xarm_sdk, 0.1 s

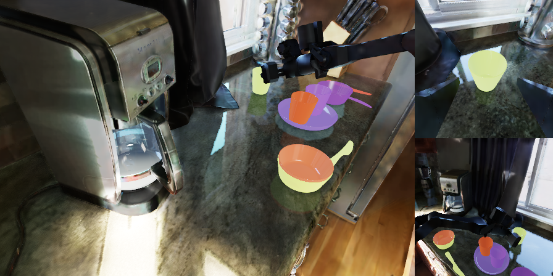R 554 -220 97, 80 -32 -50, -37 -93 0, 85. Camera 188 545 427, 52 -60 -60, -75 -66 2
arm.set_servo_cartesian([553.7, -220.0, 97.3, -179.9, -59.9, -22.0])
arm.set_gripper_position(843)

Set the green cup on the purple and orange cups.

arm.set_servo_cartesian([578.7, -230.2, 85.9, -180.7, -60.0, -21.5])
arm.set_gripper_position(848)
